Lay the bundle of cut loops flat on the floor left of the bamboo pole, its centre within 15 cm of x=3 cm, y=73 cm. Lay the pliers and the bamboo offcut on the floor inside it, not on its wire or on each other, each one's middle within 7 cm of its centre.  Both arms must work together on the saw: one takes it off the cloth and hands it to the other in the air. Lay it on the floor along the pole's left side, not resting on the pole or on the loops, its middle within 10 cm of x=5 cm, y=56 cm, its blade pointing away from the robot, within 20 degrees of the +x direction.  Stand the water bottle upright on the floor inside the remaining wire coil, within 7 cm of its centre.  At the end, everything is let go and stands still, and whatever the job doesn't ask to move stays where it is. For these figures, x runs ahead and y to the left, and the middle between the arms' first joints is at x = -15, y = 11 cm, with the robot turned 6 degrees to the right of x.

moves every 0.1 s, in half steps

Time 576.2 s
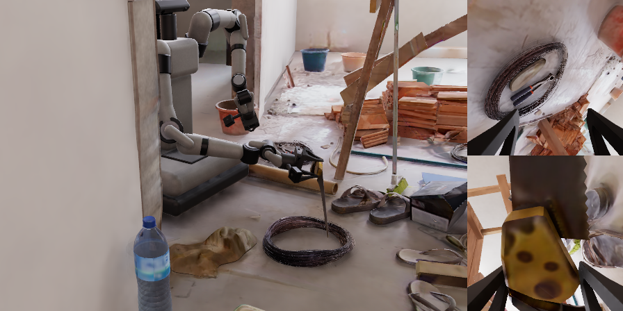C520 R574661663598521501479597511060e444626662 L516662800511570571469435569062e498549811

hold
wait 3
L507502500501504497500e503502498
L529508497504512492500e516510492
L564516491508524487500e534522479
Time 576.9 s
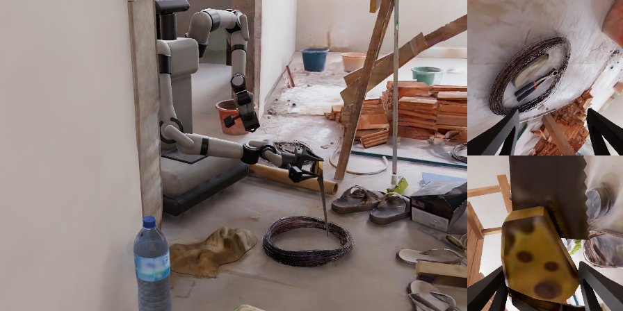C520 R574660663598521501479597512060e444626662 L519663798517568571472434570062e500551810

L596522481511534481500e550534467
L617526460512544475500e561544454
L633530430512552471500e566556441
L640532396509560467500e567564428
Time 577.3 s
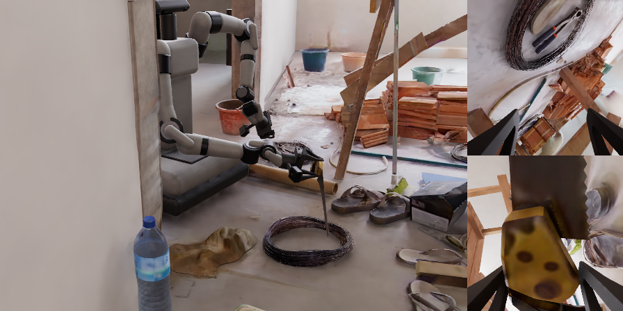C520 R574660663598521501479597512060e444626662 L544668789551556565483433572062e511559800

L638528357503564462500e564570416
L623522321499568460500e556572404
L602514287495570460500e546574397
L574506265490568461500e534572393
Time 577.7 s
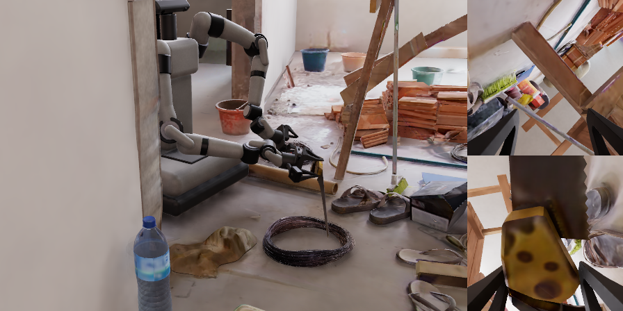C520 R574660663598521501479597512060e444626662 L568670753588536530500436577062e521572782

L542494257485564460500e521570392
L514484262483560463500e511562394
L489478276482554466500e502554402
L476470302483546471500e494544412
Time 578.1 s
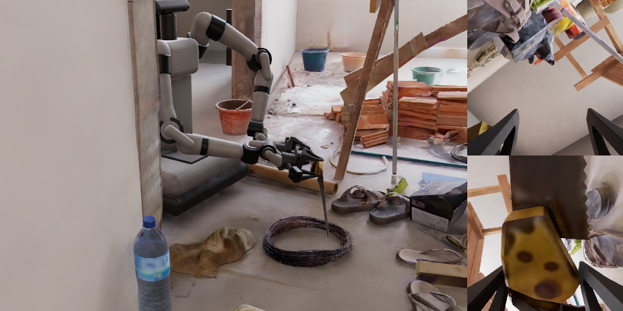C520 R574660663598521501479597512060e444626662 L571666708599512488516442580062e523583763

L467472339483538478500e491536429
L470476383486526483500e489526447
L481486433491514489500e493516468
L494496477495504496500e497508488
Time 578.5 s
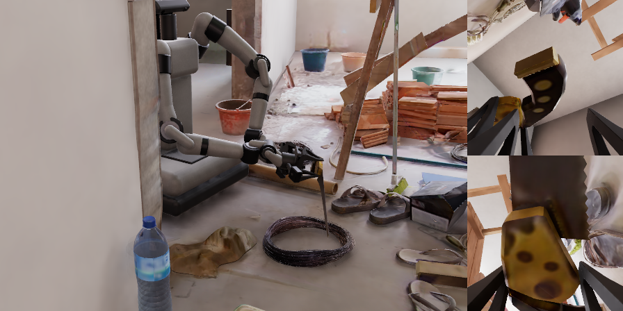C520 R574660663598521501479597512060e444626662 L565662686596501471525447581062e522588753

hold
L506500506
L503500505
L503500505
L503500505
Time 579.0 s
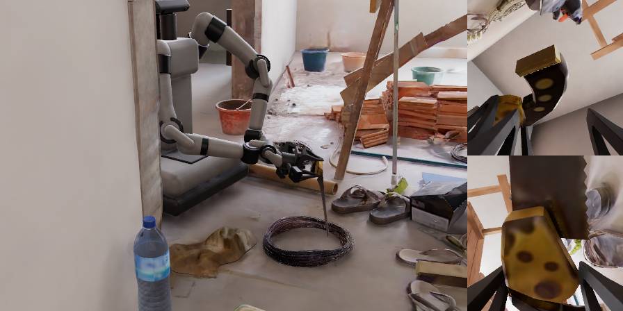C520 R574660663598521501479597512060e444626662 L565662686596500471525447581062e522588753

L502500503
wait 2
L520502491e499508498
L559504473e497520492
L568506469e495522489
L535508484e497512492
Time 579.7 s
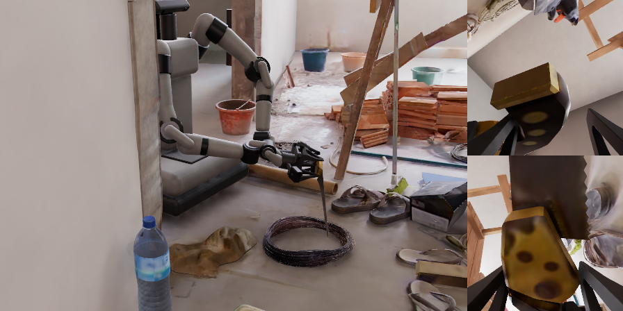C520 R574660663598521501479597512060e444626662 L576661684596498473522448583063e521590752

L496510486
L488508489
L492504488
L493502490
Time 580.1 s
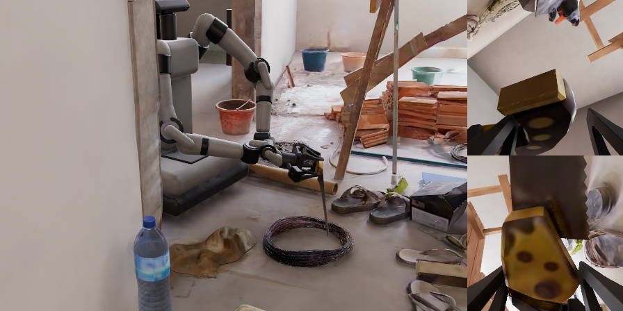C520 R574660663598520501480597512060e444626662 L576662684596499473522448582063e521591752

L492502488
L494502492
L496502493
hold
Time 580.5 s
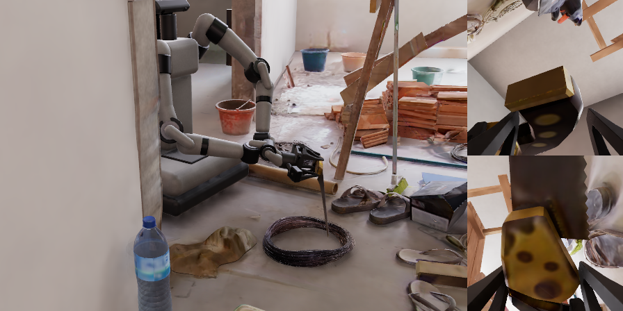C520 R574660663598520501480597512060e444626662 L576662683596499472523448582063e521591752

hold
hold
L500500500500500500460
L500500500500500500460
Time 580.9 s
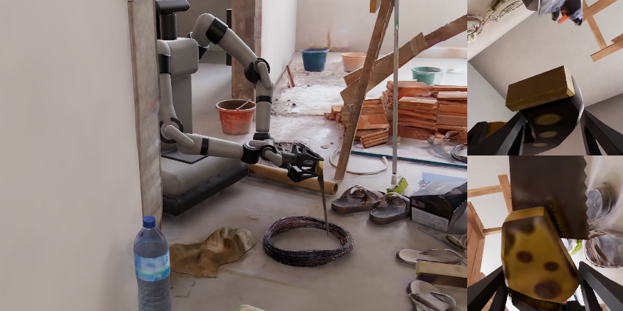C520 R574660663598520501480597512060e444626662 L576662682596499472524448582045e521591752

L500500500500500500460
L499500503500500500461
L501500502500500500461
L501500502500500500461
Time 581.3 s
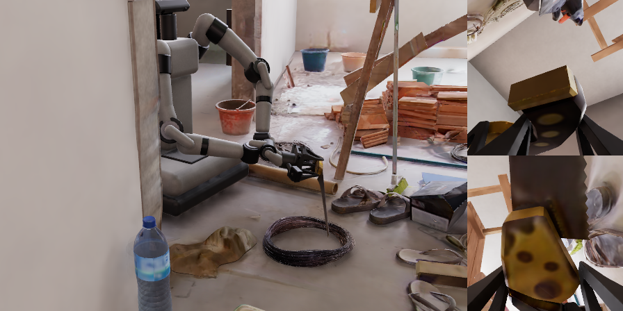C520 R574660663598520501480597512060e444626662 L575662682596500472524448582039e521591752

hold
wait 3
R500500500500500500516
R500500500500500500516
R500500500500500500515
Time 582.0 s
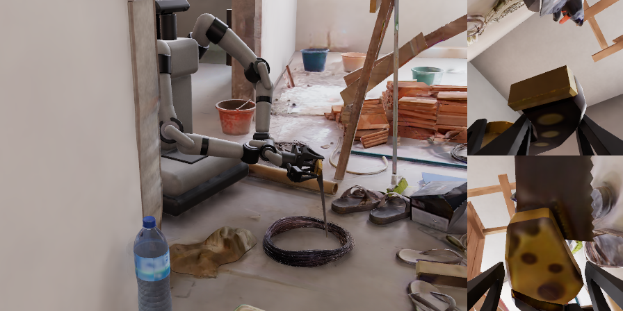C520 R574660663598520501480597512073e444626662 L575663683596500471524447581039e521591752

hold
L502494499
L502494499
L502496496
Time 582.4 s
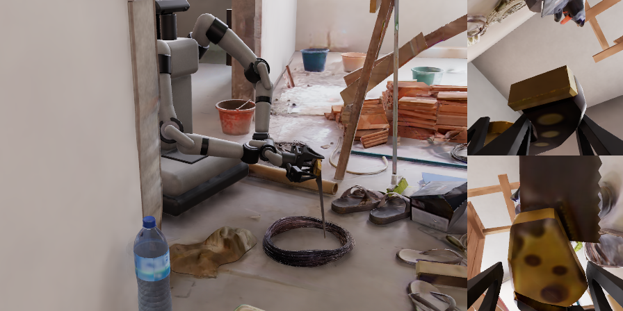C520 R574660663598520501480597512075e443626662 L574663682596500471525448581039e521591752

R471494500 L504496499
R442488500 L503496501
R448492499
R469498490496502501500 L503494515e501478487
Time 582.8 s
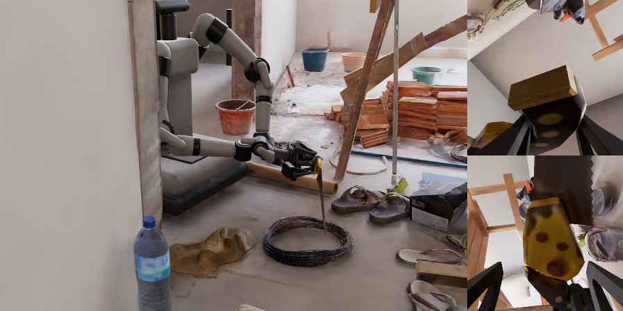C520 R567656662598519501481598511075e436627659 L575663683596500471525448581039e521590752

R481494482489502502500 L507484524e504466492
R479476473481502501500 L517460537500500500490
R475468463476502500500 L525438541495498503490
R473460456472502497500 L527444559496498515490
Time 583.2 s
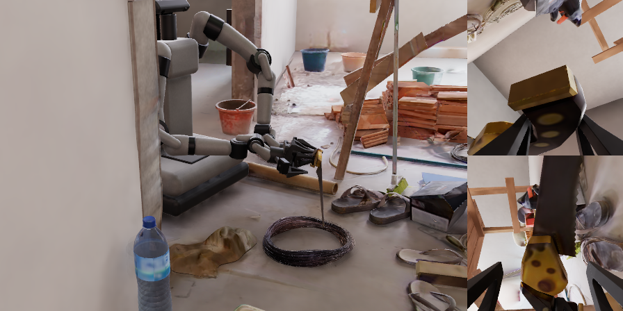C520 R563652657598518497482598500075e432625655 L576657689595504470528449581039e523581755

R472458451472502497500e474460450 L534454571497498524490
R472460451472502497500e475454449 L532452570497498528490
R473458453472502497500 L532450565497498528490
R475454452472502497500 L530450562497500528490
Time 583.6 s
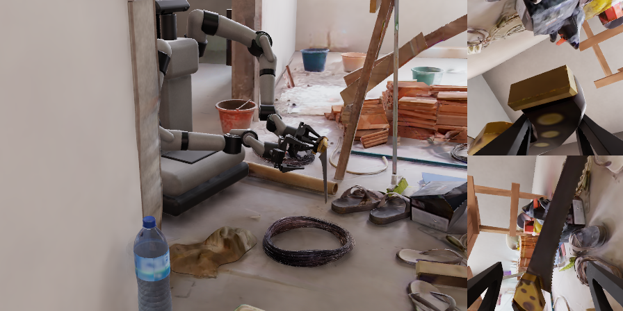C520 R558643648599515492484597482075e427618647 L581650702592524470538457582039e523566768

R475458459472502497500 L528452563497500528490e481434580
R474460457472502497500 L531450564495498528490e474438580
R473460456472502497500e477452465 L529450565495498528490
R473458453472504497500e478446464 L527452566496498529490
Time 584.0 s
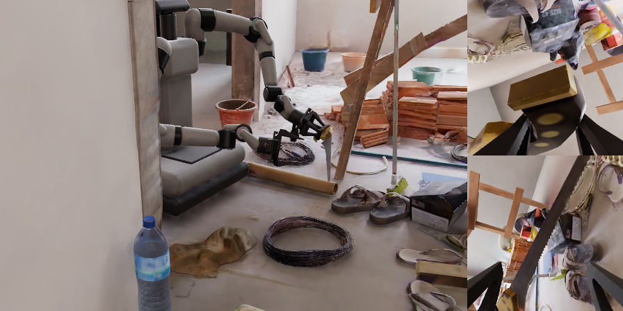C520 R553636639599512488484592464075e422611641 L585643714585544469547467582039e519554782

R473454453471504496500 L526448560496498529490
R475452456471502496500 L526446557495498528490
R475456459472502497500 L526448557495500528490
R476460461472502497500 L525454551495500525490
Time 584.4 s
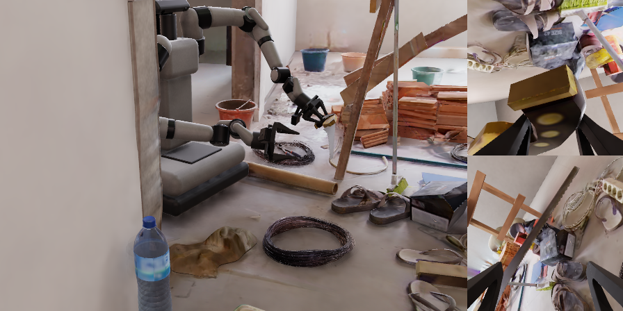C520 R548628631598508485485584448075e418604636 L588635725573561468553480582039e512545790

R479462466471502496500 L526458550495498521490
R484470472471502496500 L521466539496498515490
R488474479471502496500e495470489 L517470529496498512490
R493484490483500497500e500476493 L510480515497500507490
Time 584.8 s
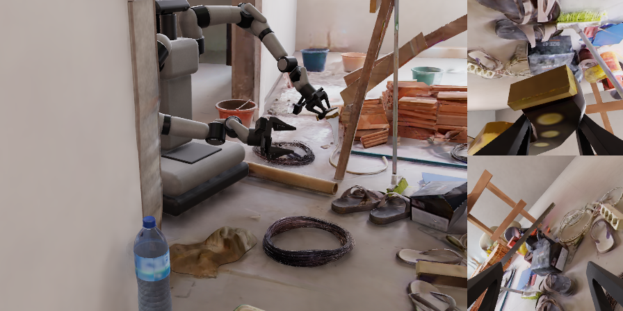C520 R546622627598502483487574434075e416599634 L591630732565568468555487583039e509542793

R498494497494500499500 L509486506
R497500492 L506494501
R499502496 L506494501
R499502496 L506494501
R499504496 L504494499
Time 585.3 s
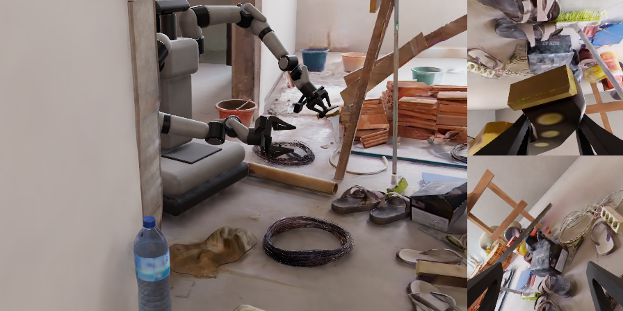C520 R546622626598501483487573433075e416598634 L592630732565568467555488583039e509542794

L503496501
hold
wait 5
L497506502498498501490e501502502
L489528512497496507490e503510505
